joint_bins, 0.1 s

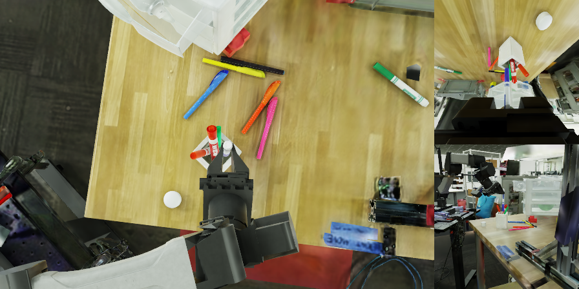R joints -30 138 131 -71 -38 110, 520 -139 229, 45 45 -77, -70 71 1, 11. Camera 459 -174 1023, 7 7 -100, 72 -69 0

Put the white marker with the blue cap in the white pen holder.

128 126 120 135 127 128 0
